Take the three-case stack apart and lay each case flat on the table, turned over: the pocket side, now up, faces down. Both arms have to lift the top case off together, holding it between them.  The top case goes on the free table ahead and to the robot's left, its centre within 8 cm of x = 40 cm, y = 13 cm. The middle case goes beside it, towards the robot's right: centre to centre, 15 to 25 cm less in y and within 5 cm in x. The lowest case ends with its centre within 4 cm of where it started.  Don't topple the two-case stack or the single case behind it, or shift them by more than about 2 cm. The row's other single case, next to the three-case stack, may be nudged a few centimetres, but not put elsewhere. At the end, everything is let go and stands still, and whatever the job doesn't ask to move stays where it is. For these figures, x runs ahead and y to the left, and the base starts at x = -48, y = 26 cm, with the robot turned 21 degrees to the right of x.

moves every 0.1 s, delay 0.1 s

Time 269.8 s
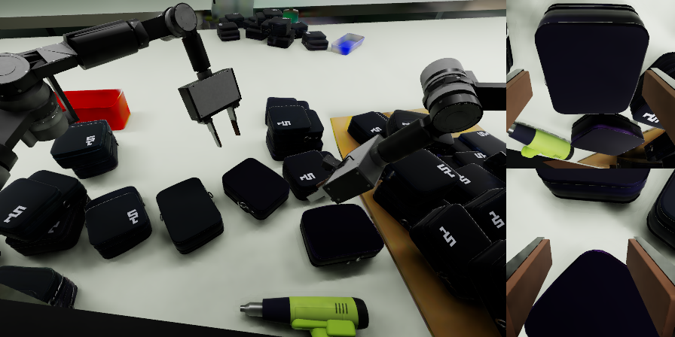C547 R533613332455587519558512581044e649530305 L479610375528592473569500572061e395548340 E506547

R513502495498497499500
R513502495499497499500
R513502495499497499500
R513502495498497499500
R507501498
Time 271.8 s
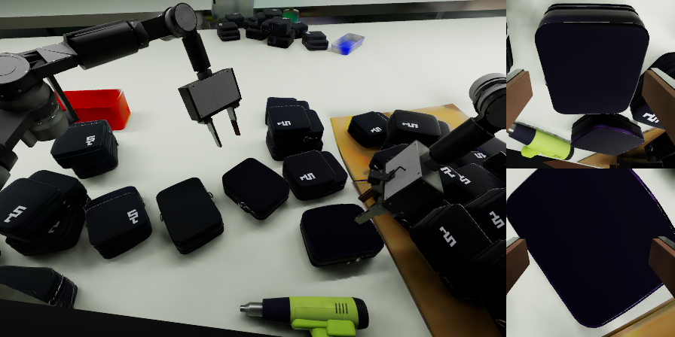C547 R559617323459591501541517590067e668537295 L479609375528592473569500572061e395548340 E506547

R507501497
R507501497499499500500
R511502496499497499500
R513502496499497499500
R511502496499498499500
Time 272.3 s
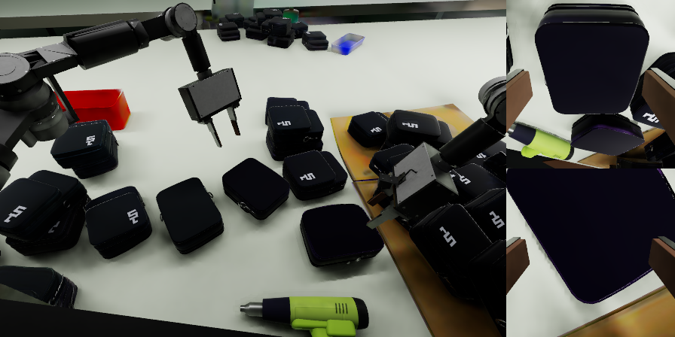C547 R564618321461592497537518591067e672539292 L479609375528592473569500572061e395548340 E506547

R510502496499498499500
R510502496499498500500
R509501497498498500500
R508501497499498499500e502496497
R506501498499498499500e502495497
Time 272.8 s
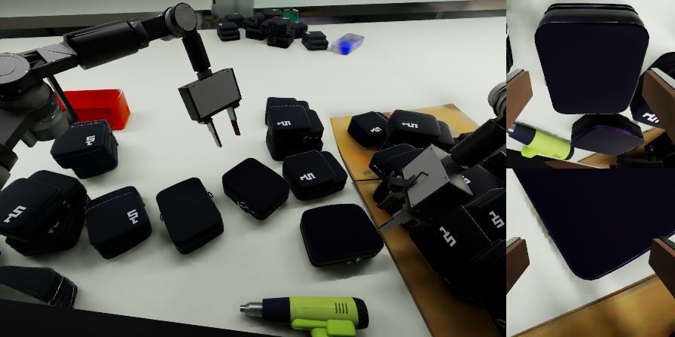C547 R570619319462592494533520592067e675540290 L479609375528592473569500572061e395548340 E506547

R505501498
R504501499
R505501498500499500500
R505501498
R504501498499499500500
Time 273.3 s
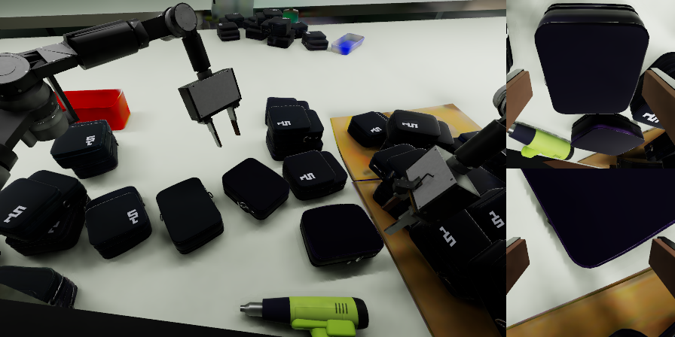C547 R572619318463592492531521593067e676539289 L479609375528592473569500572061e395548340 E506547

R504501499
R504500499500499499500
R503500499
R502501499
R503501499499499500500
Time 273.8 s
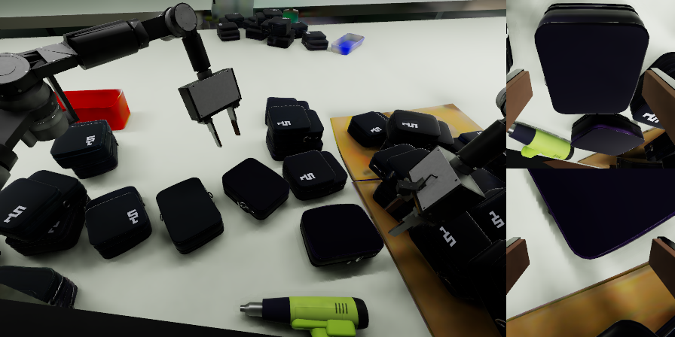C547 R574620317464593491530521593067e677539288 L479609375528592473569500572061e395548340 E506547

R503500499
R502500499
R502501499
R502501500
R502500500500499500500
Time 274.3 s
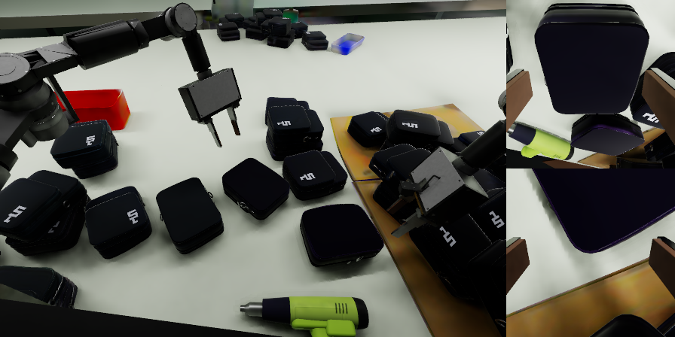C547 R576620317464593490529522593067e677539287 L479609375528592473569500572061e395548340 E506547

R502500499
R502500499
R502501499499499499500
R502501499
R502500499
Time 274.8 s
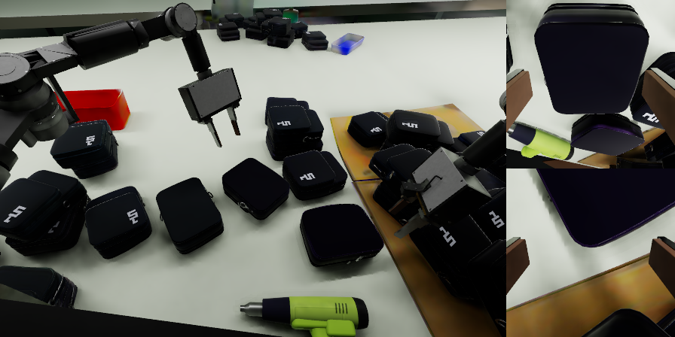C547 R577620316465593489528522593067e678539287 L479609375528592473569500572061e395548340 E506547

hold
hold
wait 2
R502504500506498497500
R504508499512495493500
R502511499511495493500
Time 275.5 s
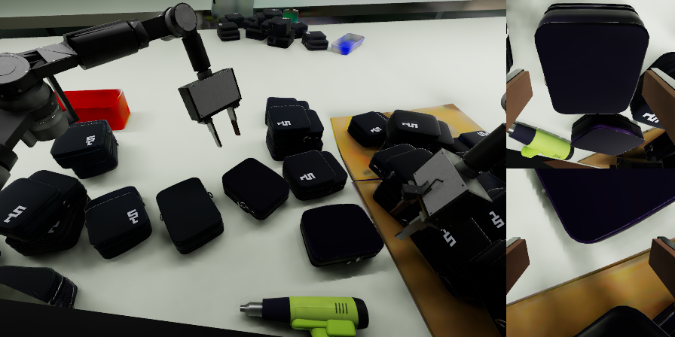C547 R578621316468595494526515595067e677538287 L479609375528592473569500572061e395548340 E506547

R500513500509497494500
R499514500509497495500
R499509500506498497500
R500509500503499498500
R500512500503499498500e493495504
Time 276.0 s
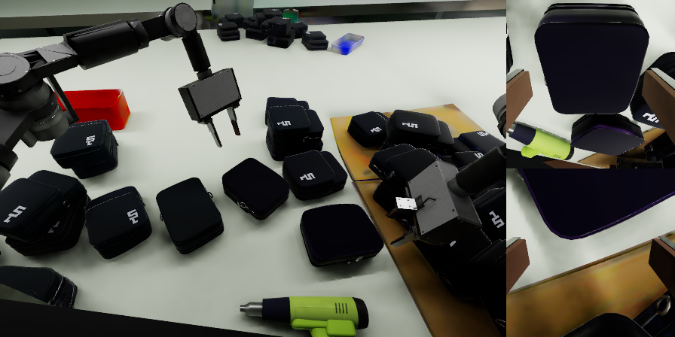C547 R578627316477597507522498598067e674534289 L479609375528592473569500572061e395548340 E506547

R499514500503499498500e493495505
R500514500503499498500
R500513500
R499513500
R499514500
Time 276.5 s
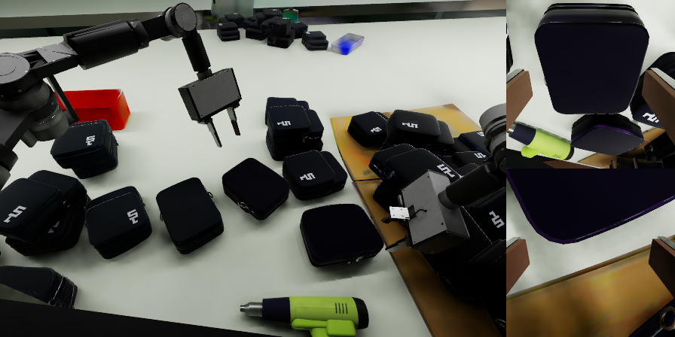C547 R578634316479597511520493598067e671534291 L479609375528592473569500572061e395548340 E506547

R499514500e494500505
R499514500e493499506
R500508500
R498507500
R495508501
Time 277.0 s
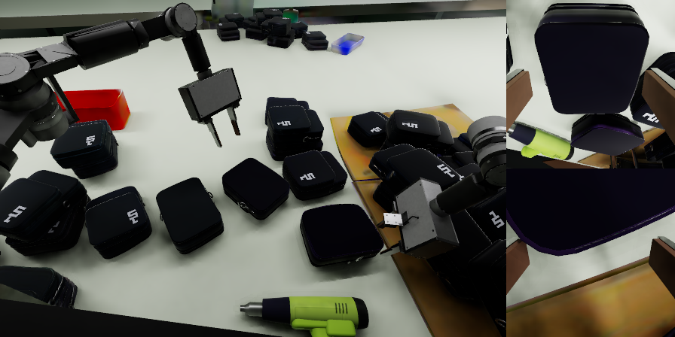C547 R577640316479597511520493598067e669535294 L479609375528592473569500572061e395548340 E506547

R493506502
R492503503
R490501503
R488500503e485495509
R487500504e484494510
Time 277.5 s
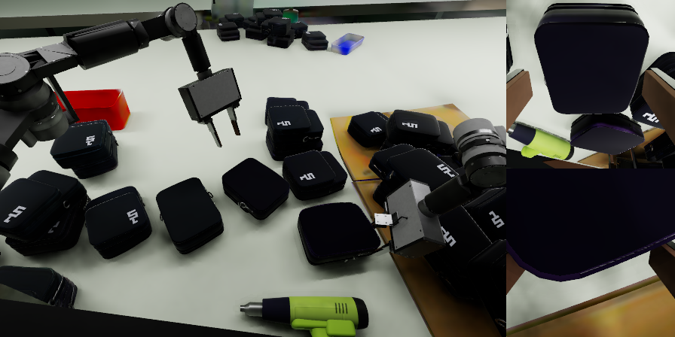C547 R573642318479597511520494598067e665536297 L479609375528592473569500572061e395548340 E506547

R487500504
R491500502
R491500503
R488500504
R491500502
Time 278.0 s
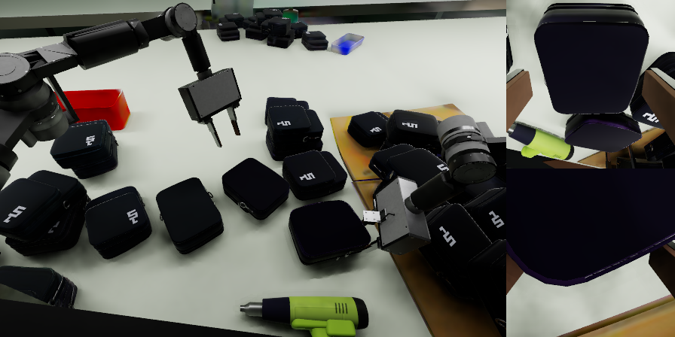C547 R567642320479597511520493598067e659535301 L479609375528592473569500572061e395548340 E506547

R492500502
R489500503
R490500503
R492501502
R495501501e492496503
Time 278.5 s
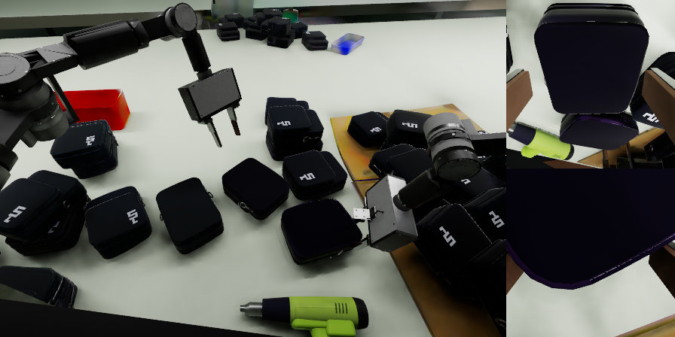C547 R562642321479597511520493598067e654535304 L479609375528592473569500572061e395548340 E506547

R498500501e494495501
R503496500
R506494498
R504490499
R502487500
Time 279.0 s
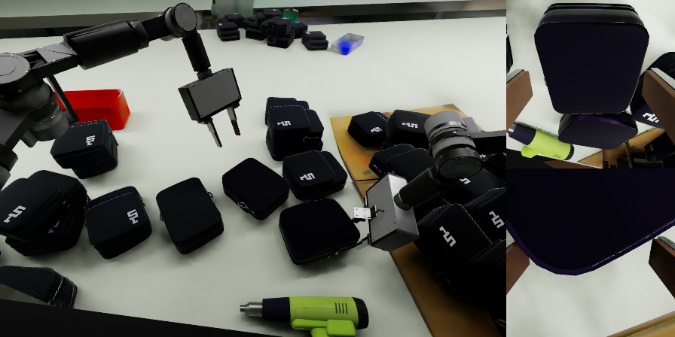C547 R562641321479597511520494598067e654533303 L479609375528592473569500572061e395548340 E506547

R502486500
R502486499
R502486500
R501492500
R500491500
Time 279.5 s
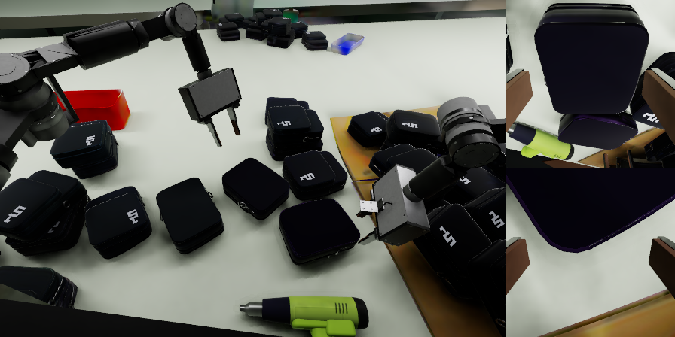C547 R563634320479597511520494598067e656529300 L479609375528592473569500572061e395548340 E506547

R500487500
R500486501
R500486501e498488495
R499486500e498487495
R500486500
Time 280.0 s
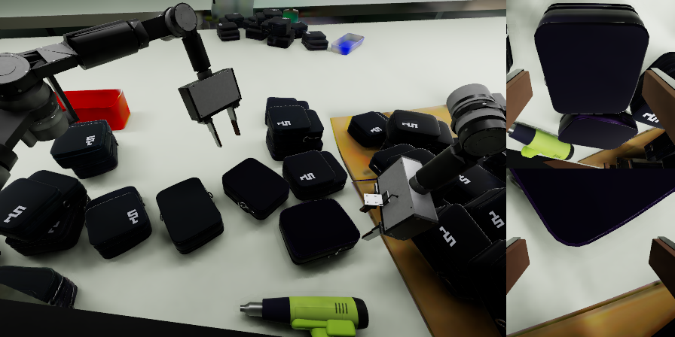C547 R563627320479597510520494598067e657525298 L479609375528592473569500572061e395548340 E506547

R500486500
R500492501
R499492501
R499488500
R499486500
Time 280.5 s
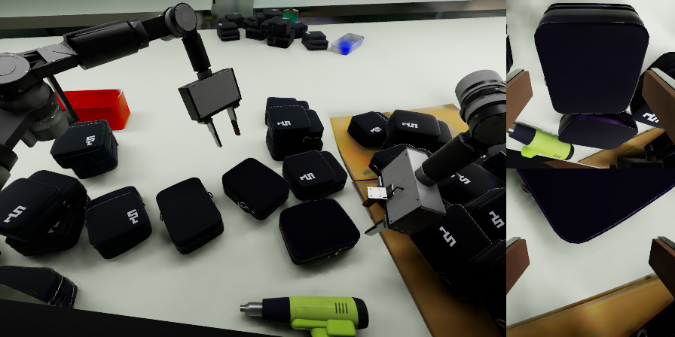C547 R563621320479597511520494598067e657521296 L479609375528592473569500572061e395548340 E506547

R500486501
R500486501
R499485501
R499485501
R499492500
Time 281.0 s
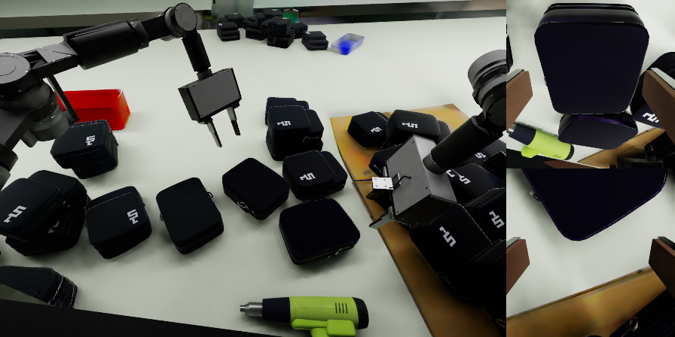C547 R563614320479597511520494598067e657518294 L479609375528592473569500572061e395548340 E506547

R499492500
R499488501e498490495
R499486501e497489495
R499486501
R499486501
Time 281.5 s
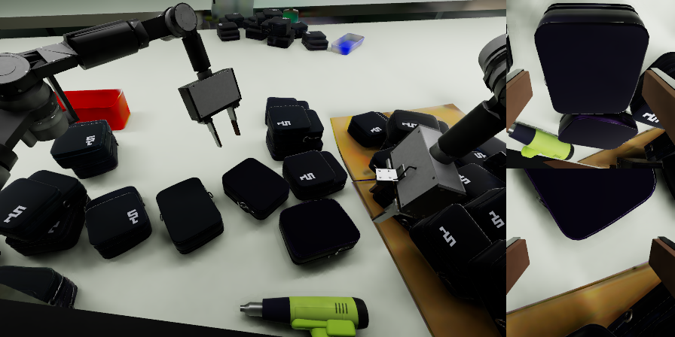C547 R563608321479597511520494598067e657514292 L479609375528592473569500572061e395548340 E506547

R499486500
R499492500
R499498501
hold
hold
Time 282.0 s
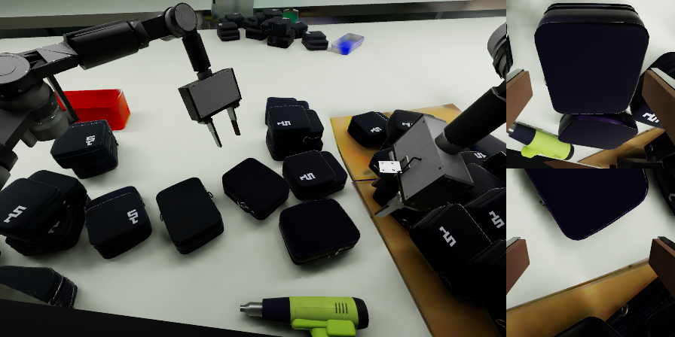C547 R562604321479597511520494598067e657512291 L479609375528592473569500572061e395548340 E506547

hold
hold
hold
hold
hold
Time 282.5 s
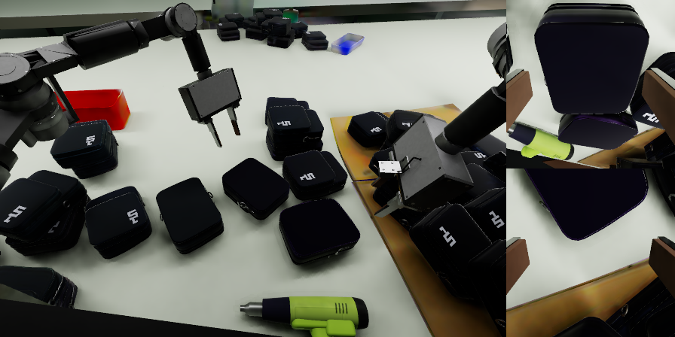C547 R562604321479597511520494598067e657512291 L479609375528592473569500572061e395548340 E506547

hold
hold
hold
hold
hold
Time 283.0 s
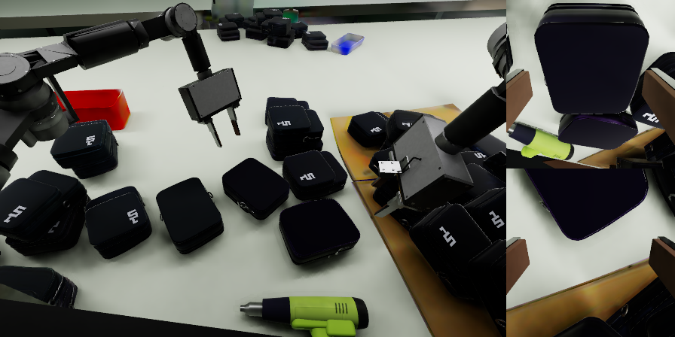C547 R562604321479597511520494598067e657512291 L479609375528592473569500572061e395548340 E506547

done
